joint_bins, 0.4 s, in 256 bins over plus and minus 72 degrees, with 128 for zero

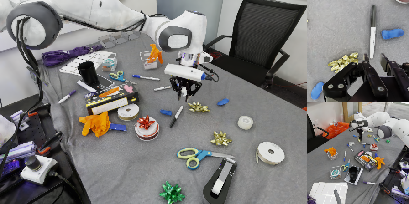R joints -17 68 -8 -49 1 111 -49, 704 -290 74, -14 -6 -99, -45 89 1, 30. Camera 269 -722 611, 40 62 -67, 81 -58 -6

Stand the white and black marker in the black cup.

128 131 128 123 128 136 128 88
